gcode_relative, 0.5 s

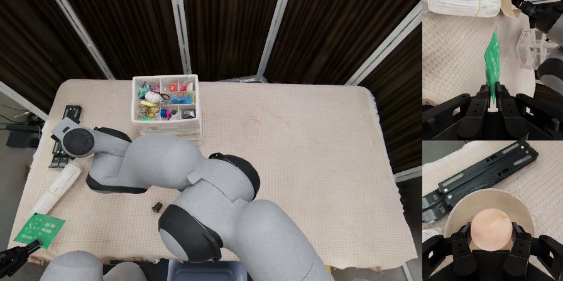R 466 473 48, 29 47 -83, 83 -55 -2, 53. L 114 494 131, 65 -54 -52, 40 -34 85, 7. Camera 176 -26 847, 37 3 -93, 4 -100 -1

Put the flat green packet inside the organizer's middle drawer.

T1 G91 G1 X-0.1 Y0.5 Z0.6 A-0.3 B-0.1 C-0.1 S65.8
T2 G91 G1 X-0.2 Y0.2 Z0.3 A0.0 B0.0 C0.0 S0.3
